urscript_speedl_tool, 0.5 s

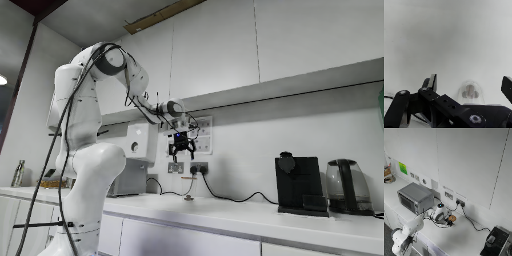R -43 -83 991, 18 98 9, -95 15 27, 88. Camera 130, -1 -26 97, 100 -3 0

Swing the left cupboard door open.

speedl(in_tool([-0.057, 0.022, -0.088, 0.64, 0.26, -0.29]), a=5)
rq_move(0)
